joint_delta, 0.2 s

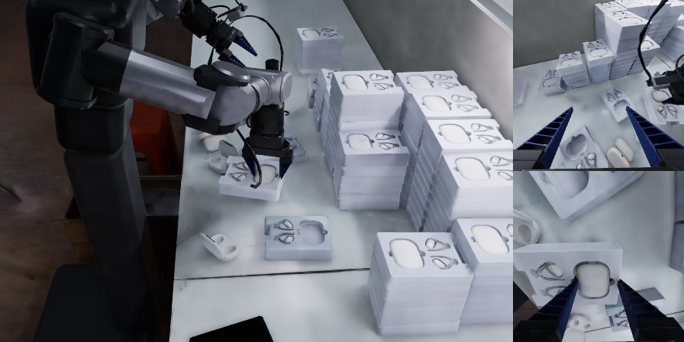R joints -79 -19 81 -69 -72 72 -92, 369 4 73, 2 5 -100, 96 -29 1, 71. L joints 24 35 27 -143 56 59 97, 343 312 269, 79 -23 -57, -28 -96 -1, 103. Camera 266 -1056 935, 5 78 -62, 100 -7 0

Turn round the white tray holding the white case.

R482503549489485468387489
